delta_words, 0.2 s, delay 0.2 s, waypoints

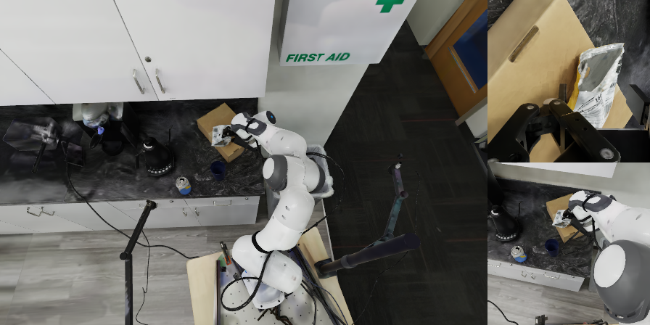R -89 1227 757, -63 76 14, -77 -64 3, 63. Camera 1356, 0 90 44, 100 0 0

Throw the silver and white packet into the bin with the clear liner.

R left 4 down 16 away 8 tipaway 1 tipright 2 close 1
